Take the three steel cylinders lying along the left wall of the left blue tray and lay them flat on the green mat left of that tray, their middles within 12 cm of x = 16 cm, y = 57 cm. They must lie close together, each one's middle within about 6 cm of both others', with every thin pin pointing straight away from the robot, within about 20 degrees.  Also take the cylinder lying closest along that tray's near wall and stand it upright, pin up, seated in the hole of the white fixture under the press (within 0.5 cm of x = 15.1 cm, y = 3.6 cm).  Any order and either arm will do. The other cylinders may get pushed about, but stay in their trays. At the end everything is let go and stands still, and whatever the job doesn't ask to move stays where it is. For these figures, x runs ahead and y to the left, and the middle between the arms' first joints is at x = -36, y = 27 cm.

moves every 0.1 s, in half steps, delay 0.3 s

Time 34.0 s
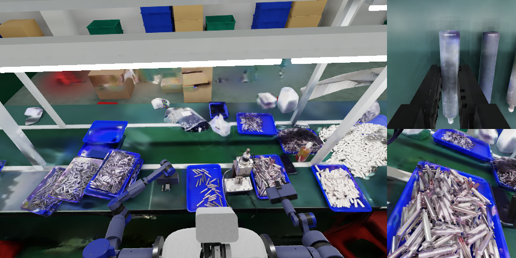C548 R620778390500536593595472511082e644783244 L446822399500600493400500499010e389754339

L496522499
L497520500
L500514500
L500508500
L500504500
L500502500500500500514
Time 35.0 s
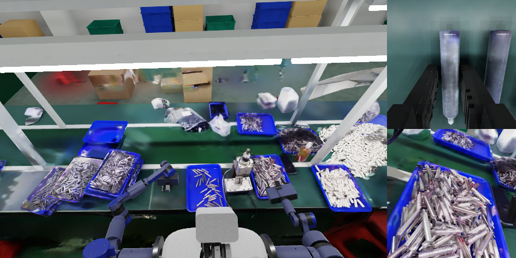C548 R620778390500536593595472511082e644783244 L446826400501600494400501499016e389755339

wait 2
L500488500
L498476499
L499472502
L499472502
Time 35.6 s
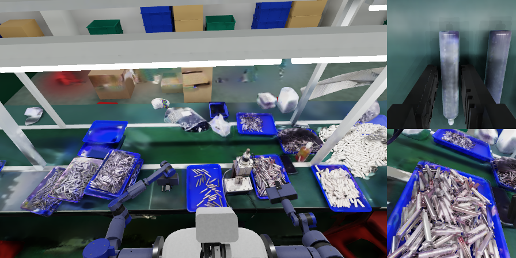C548 R620778390500536593595472511082e644783244 L446825399500600494400500500015e389755339

L500480500
L500480500500500500540
L500474500500500500540
L502472501500500500540
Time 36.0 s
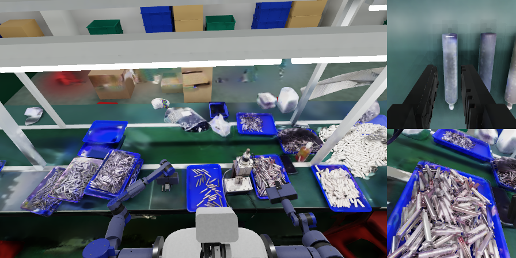C548 R620778390500536593595472511082e644783244 L446821399500600493400500500015e388754339

L502472501500500500525
L500484500500500500508
L499484502
L500474500
